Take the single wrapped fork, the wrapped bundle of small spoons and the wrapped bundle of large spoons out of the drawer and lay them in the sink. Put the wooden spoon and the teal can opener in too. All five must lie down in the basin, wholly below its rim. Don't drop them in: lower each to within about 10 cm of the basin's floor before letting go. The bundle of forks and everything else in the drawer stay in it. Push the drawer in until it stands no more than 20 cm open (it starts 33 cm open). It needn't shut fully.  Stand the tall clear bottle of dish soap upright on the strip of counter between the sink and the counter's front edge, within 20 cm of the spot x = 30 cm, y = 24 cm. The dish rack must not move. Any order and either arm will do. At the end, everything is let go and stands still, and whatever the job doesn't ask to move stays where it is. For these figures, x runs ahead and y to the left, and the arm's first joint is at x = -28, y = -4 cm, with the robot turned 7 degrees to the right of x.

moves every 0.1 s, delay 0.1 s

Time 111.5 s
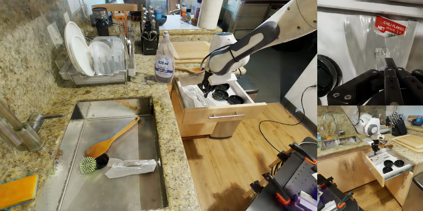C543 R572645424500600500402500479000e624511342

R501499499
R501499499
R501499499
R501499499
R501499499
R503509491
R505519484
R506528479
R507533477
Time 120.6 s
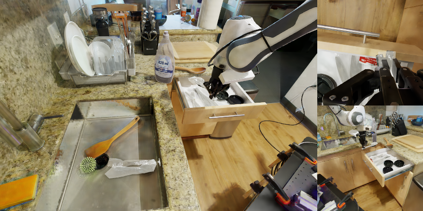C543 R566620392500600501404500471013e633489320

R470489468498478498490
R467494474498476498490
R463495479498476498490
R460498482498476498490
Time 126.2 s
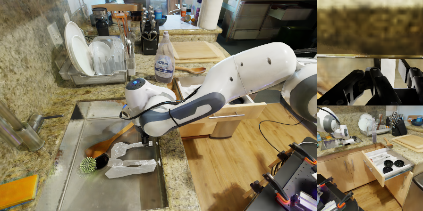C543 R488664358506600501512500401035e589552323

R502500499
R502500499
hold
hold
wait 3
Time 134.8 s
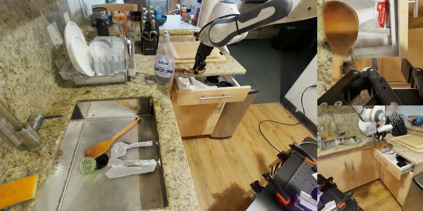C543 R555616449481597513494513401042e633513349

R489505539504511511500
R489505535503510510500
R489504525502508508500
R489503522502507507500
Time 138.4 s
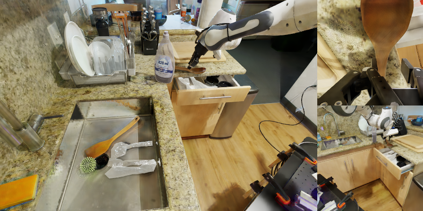C543 R550623470467591524474516405042e631530357

R485523515502498503500
R487516513502498502500
R490511512502498502500
R493506510501498501460
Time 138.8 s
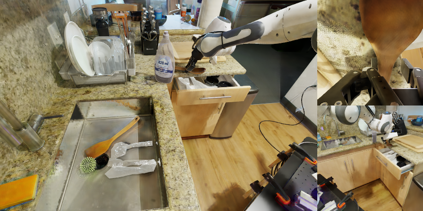C543 R547630472465590525474516405042e630537359

R496502509501498501460
R498501506501498500462
R499503504500497500472
R500503503500497500472
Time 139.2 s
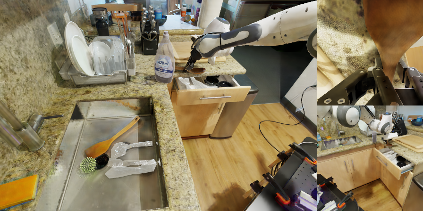C543 R546629473465590526473517405029e629539360

R500503503500497500472
R500503502
R500503500
R500503499
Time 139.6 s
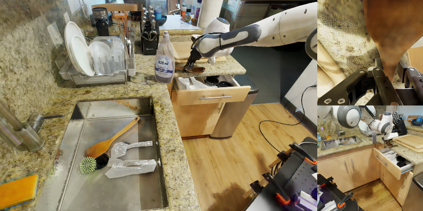C543 R545629474464590527475518405028e629540360

R501503498
R503494495
R505485492
R508474487
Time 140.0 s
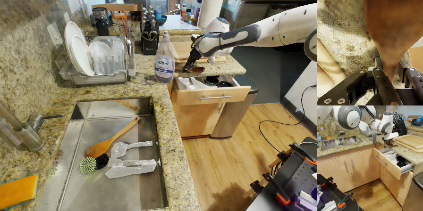C543 R545629474464590526476517405028e629540360

R511463483
R511464483
R511469485
R510479486
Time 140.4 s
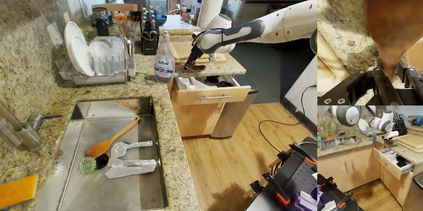C543 R546624473463589525476517404028e630536359

R509486487
R507489489
R506490490
R503494491
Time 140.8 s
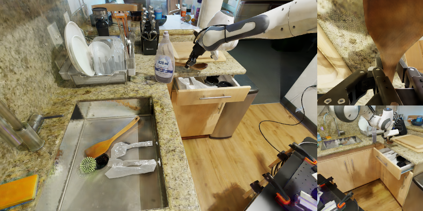C543 R548620472464590525476517404028e632532358

R501500490
R500507491
R499511493
R500509497
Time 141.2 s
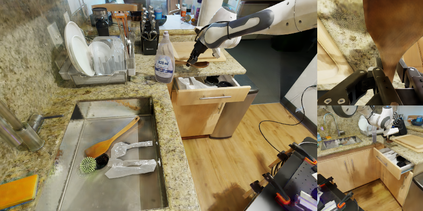C543 R548619470464590525477517404028e632528357

R499505500
R499501503
R499499504
R499499504
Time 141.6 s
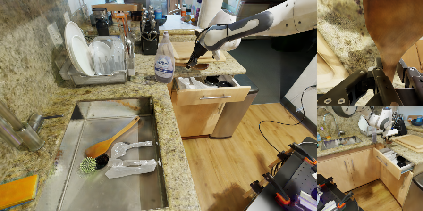C543 R548620469464590525476516404028e632528357

R499499504
R499499504
R499499503
R499500503
R499501502
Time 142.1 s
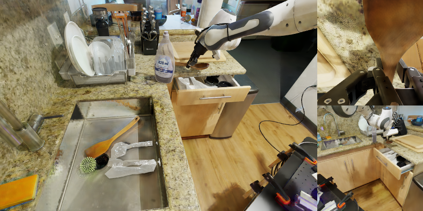C543 R548620470464590525475517405028e632528357

R499502501
R499503501
R499503500
R499503500
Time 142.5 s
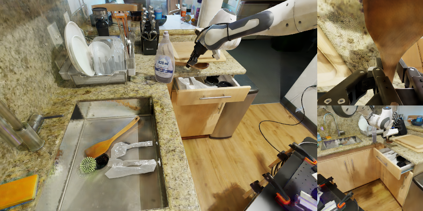C543 R548620470464590525475517405028e632529358

R499502500
hold
hold
hold
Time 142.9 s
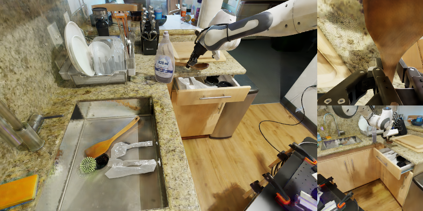C543 R548620470464590525475517405028e632529358

hold
hold
hold
hold
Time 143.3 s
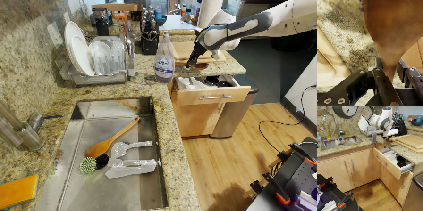C543 R548620470464590525475517405028e632529358

hold
R515498495
R529496490
R542494485
R551490480
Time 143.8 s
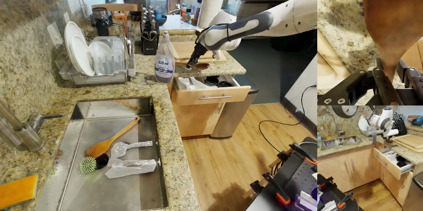C543 R552621470465590525474516405028e635527358

R553486474
R553484470
R551484465
R551485462
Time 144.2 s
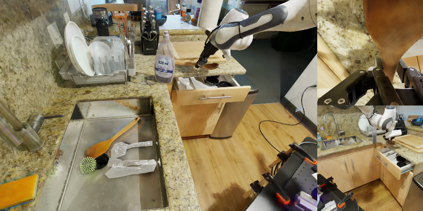C543 R566619468465590525474516405028e642518356

R549486461
R545488454
R540488448501497500490
R535489444501496500490
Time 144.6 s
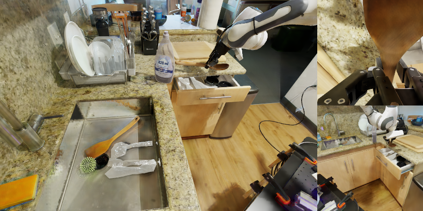C543 R577616461464590524474515404028e650509351

R524490439501495499490
R516491436501494499490
R510493435501494499490
R504494435501494499490
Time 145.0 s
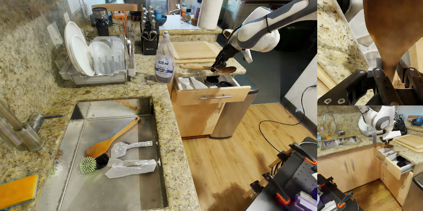C543 R580615447463591520479513403028e654501345

R502495436501494498490
R501496438501494498490
R501496439501495498490
R502496440502495498490
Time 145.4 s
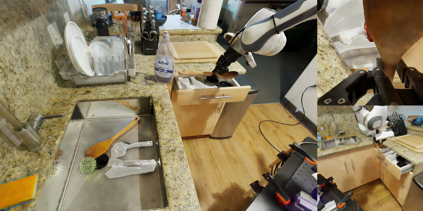C543 R576615431463592516484510402028e654495338

R503496442502495498490
R502497443502495498490
R502497444502495498490
R501497445502495498490
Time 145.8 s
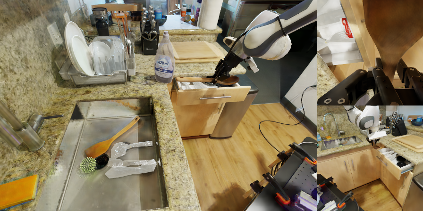C543 R572615416463592512489508401028e653490332

R499498447502495498490
R498498448503495498490
R497499450503495498490
R495499452503495497490
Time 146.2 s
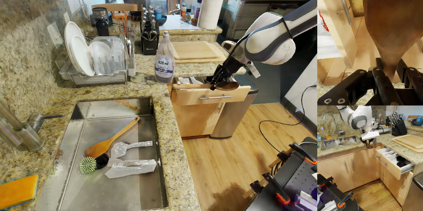C543 R566614402462592508494506400028e651487326

R492500453503496497490
R490500455503497498490
R486499456503499498490
R484499457503500498490
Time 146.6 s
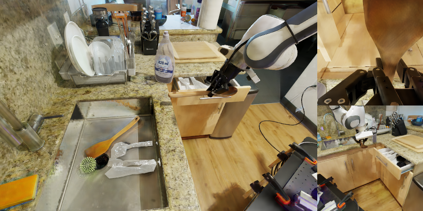C543 R559615390463593504501505400028e649486322

R483499460503501498490
R480500462504501499490
R479500465504501498490
R479501467504501498490
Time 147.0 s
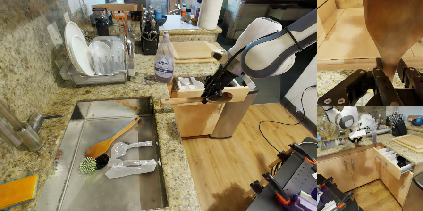C543 R549614378464593503503504400028e645485319

R478502470504501498490
R475501473504501499490
R473500475503501500490
R469500475
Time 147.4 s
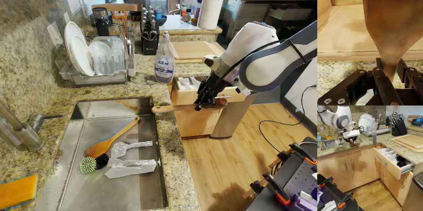C543 R540614368466594504504505400028e641485317

R466502475
R465504476501500501490
R464505475
R463505475
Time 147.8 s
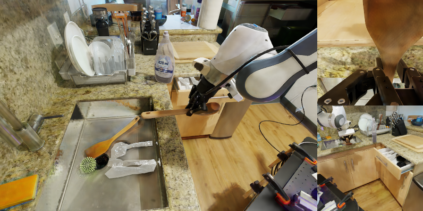C543 R529614359466594504504506400028e636487316

R464506475
R464505475500500500490
R463505474
R464505475500499499490
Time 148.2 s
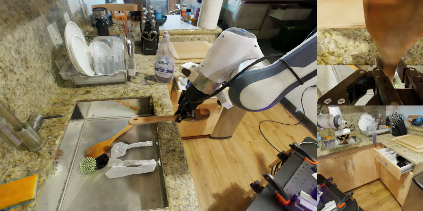C543 R516614349465594504505506400028e629490317

R464505475
R463505474
R464505475500499499490
R463505474
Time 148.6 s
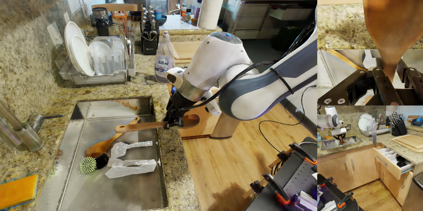C543 R506614342465594504506506400028e623493316

R463505474
R463506475499500499490
R462506475
R461505475500499499490
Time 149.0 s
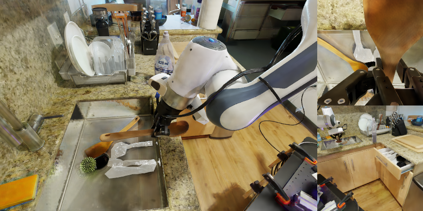C543 R494615333465594502507505400028e616497315

R461505475
R460505474
R460505474500499499490
R460505475
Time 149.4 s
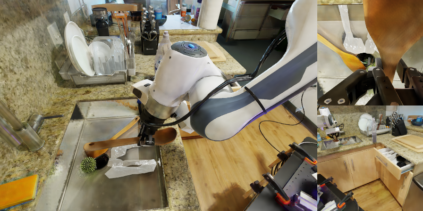C543 R483615324466594502509505401028e609502313

R459507475
R458509476500499499490
R459511475
R463522478
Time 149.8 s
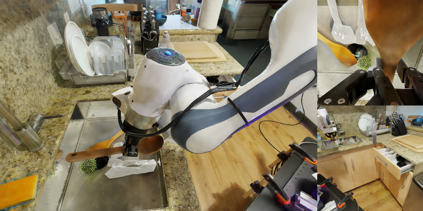C543 R472616316467594500510504401028e602509311

R468532482
R473538485
R482545491
R489548496
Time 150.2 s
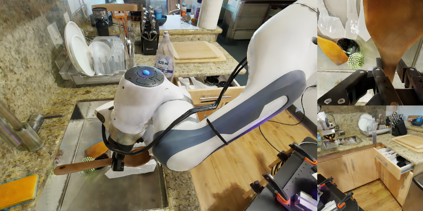C543 R465626310468595500511504401028e595519309

R493548500
R495548502
R496548502500500503490
R496547501500500503490
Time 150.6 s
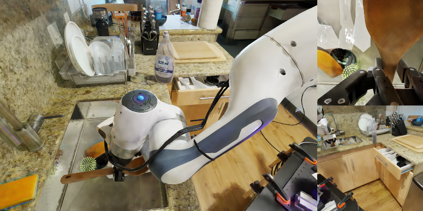C543 R465640310470595500511504401028e590527309

R496544500500500503490
R495538499501500504490
R494531499501500504490
R494525499501500504490
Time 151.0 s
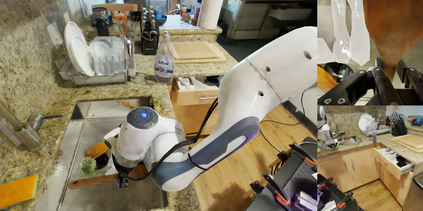C543 R466653310470595500511503401028e588535309

R494519499500500503490
R494515500500500503490
R494511500501500503490
R494510500501500504490
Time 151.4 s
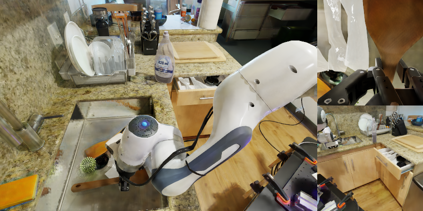C543 R466659310470595500511503401028e586539309

R494509499501500504490
R495510499501500503490
R495510499501500503490
R495507500500500503490
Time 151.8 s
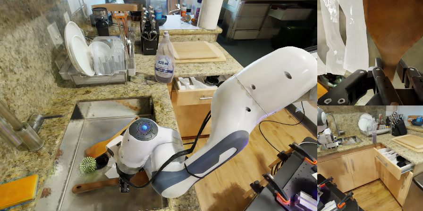C543 R466662310470595500511504401028e586541309

R495504500500500503522
R495501500500500503522
R496500500500500503522
R496500499500500503513
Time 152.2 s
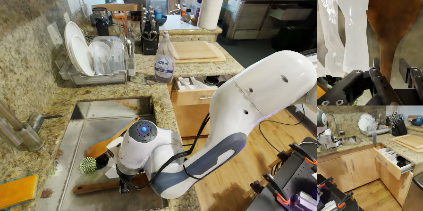C543 R465663310470595500511504401046e585543309

R497501499500500503500
R498501499
hold
hold
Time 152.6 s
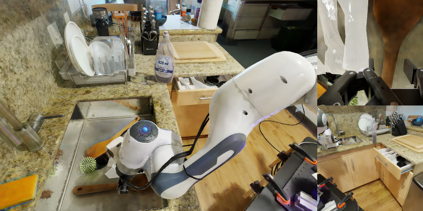C543 R464663310467595500511503401050e585543309

hold
R502499500
R503499500
R503499500
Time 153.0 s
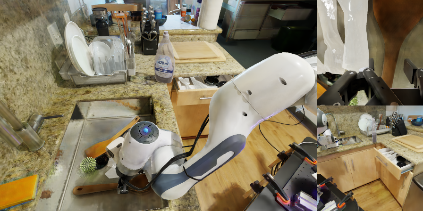C543 R464663310467594500511504401050e585543309

R503499500
R502499500
R502498500
R502498500
R502498500
R502498500
R501498500
R501498500
R501498500
hold
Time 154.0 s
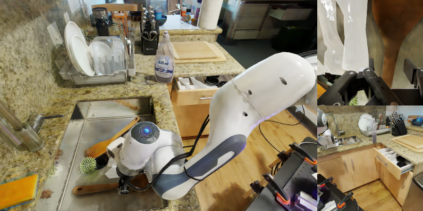C543 R464663310467594500511504401050e585543309

hold
hold
hold
hold
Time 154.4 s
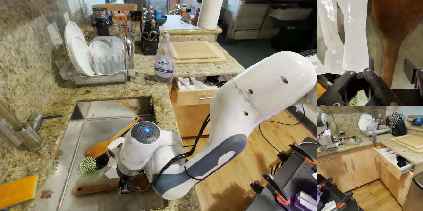C543 R465663310467594500511504401050e586541309

R502476500
R504452500
R506429500
R510416500
R516413499
